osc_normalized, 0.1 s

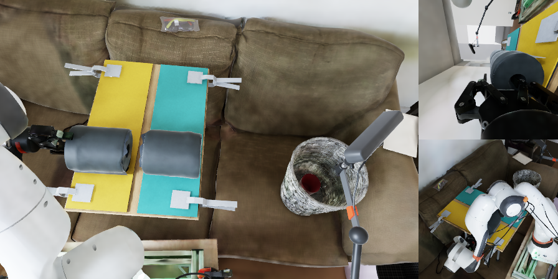R 358 127 631, -5 -100 2, -2 -2 -100, 71. Camera 3 -204 1413, 43 -6 -90, -1 -100 6

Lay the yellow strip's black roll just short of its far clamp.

[0.000, -0.001, 0.003, -0.001, 0.003, -0.002, 0.32]
